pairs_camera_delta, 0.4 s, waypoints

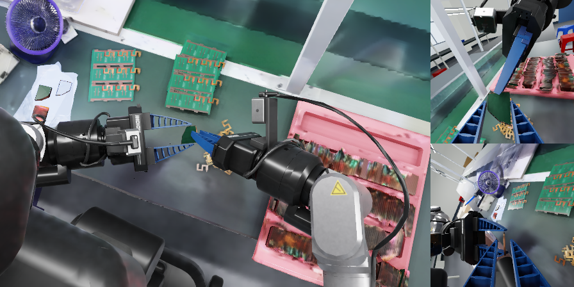R -27 -14 668, -76 -36 54, 61 -9 79, 20. L -57 -17 685, 98 -11 18, 11 99 3, 35. Camera 871, 0 -26 -97

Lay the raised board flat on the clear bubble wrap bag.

R: position x=+0 y=+0 z=+0 rotation rx=+0.0 ry=-0.1 rz=+0.0 grip=+1 | L: position x=-12 y=-20 z=+14 rotation rx=-3.4 ry=-2.0 rz=-5.1 grip=-35
